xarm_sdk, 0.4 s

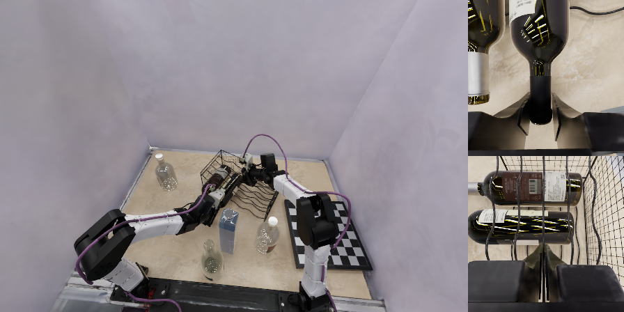R 470 -44 122, 36 77 -53, 90 -43 -2, 3. L 304 93 52, 64 -25 -72, -44 -90 -8, 28. Camera -94 -27 873, 70 3 -72, 8 -100 3
right.set_servo_cartesian([470.3, -43.7, 122.1, -178.4, -58.1, 63.0])
right.set_gripper_position(33)
left.set_servo_cartesian([304.3, 92.6, 52.0, -173.6, -43.3, -30.5])
left.set_gripper_position(273)

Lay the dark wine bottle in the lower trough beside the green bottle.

right.set_servo_cartesian([471.0, -44.0, 118.2, -178.7, -57.9, 63.3])
right.set_gripper_position(0)
left.set_servo_cartesian([310.2, 87.7, 45.1, -173.7, -43.3, -30.5])
left.set_gripper_position(0)
